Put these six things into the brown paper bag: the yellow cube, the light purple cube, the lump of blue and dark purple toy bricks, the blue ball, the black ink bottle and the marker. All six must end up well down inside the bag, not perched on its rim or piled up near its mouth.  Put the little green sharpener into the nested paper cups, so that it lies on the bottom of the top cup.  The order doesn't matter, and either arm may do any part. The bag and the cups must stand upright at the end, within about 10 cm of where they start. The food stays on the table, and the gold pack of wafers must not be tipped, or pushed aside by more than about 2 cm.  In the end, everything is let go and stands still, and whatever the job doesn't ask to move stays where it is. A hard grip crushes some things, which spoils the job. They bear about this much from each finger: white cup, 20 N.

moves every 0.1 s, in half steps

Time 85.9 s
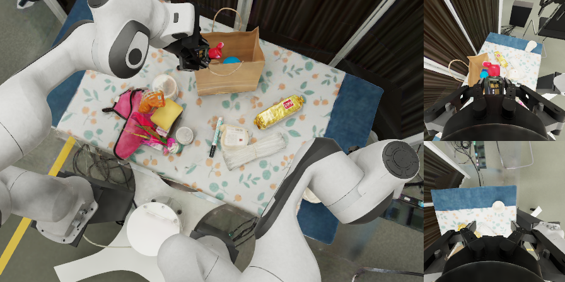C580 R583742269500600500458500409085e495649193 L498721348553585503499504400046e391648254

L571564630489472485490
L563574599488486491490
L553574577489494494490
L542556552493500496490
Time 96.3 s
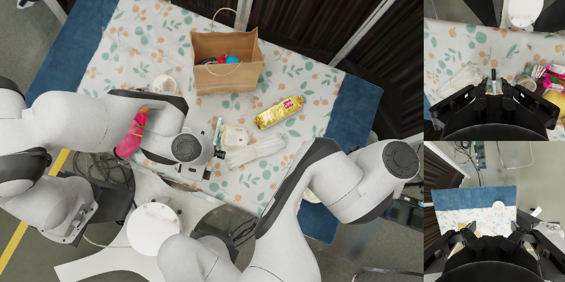C580 R583742269500600500458500409085e495649193 L498796295514598513404510527030e410655280

hold
hold
hold
hold
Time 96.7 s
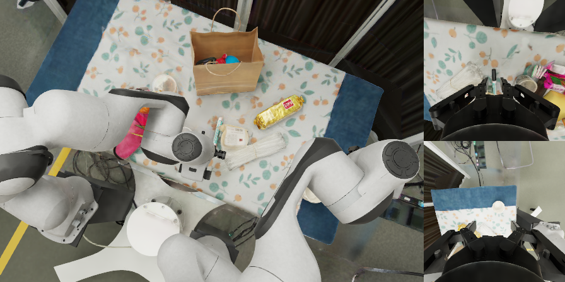C580 R583742269500600500458500409085e495649193 L498796295514598513404510527030e410655280

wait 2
L502508500
L504516501
L508540502
L514560503498496500500
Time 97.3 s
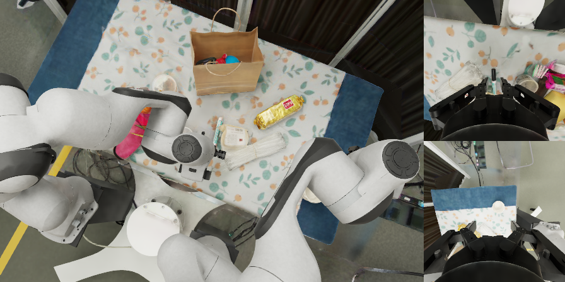C580 R583742269500600500458500409085e495649193 L498798295515598515404510527030e412656282

L514568503
L516570503
L514554501
L512538502
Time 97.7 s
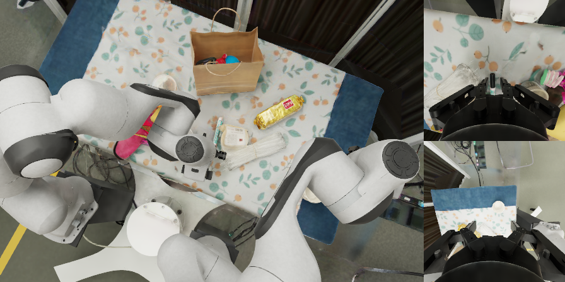C580 R583742269500600500458500409085e495649193 L499808296514598513404510525030e418661288

L510518502
L510504502
L508494502
L508492502
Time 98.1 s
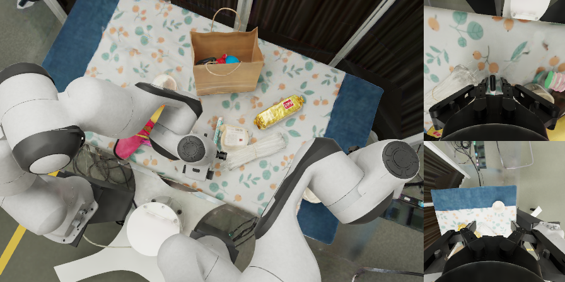C580 R583742269500600500458500409085e495649193 L500810296514598513404510525031e420663289

L506494501
L506494501
L504494501
L502496502
